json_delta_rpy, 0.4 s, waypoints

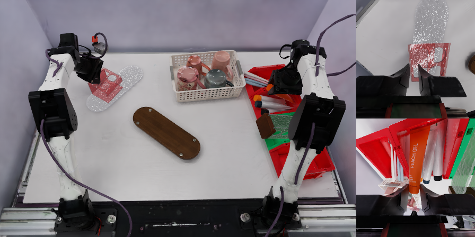R 452 -366 124, 22 -4 -97, -97 10 -23, 29. L 547 335 76, 46 -31 -83, -57 -82 -1, 25. Camera -173 2 946, 52 -1 -86, -1 -100 0

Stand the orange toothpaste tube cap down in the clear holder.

{"right": {"position": {"x": -10.5, "y": 24.6, "z": 78.5}, "rotation": {"roll": 1.8, "pitch": -2.2, "yaw": 2.9}, "grip": 0.00}, "left": {"position": {"x": -15.2, "y": -48.9, "z": 79.1}, "rotation": {"roll": -9.6, "pitch": -0.7, "yaw": 0.3}, "grip": 0.28}}
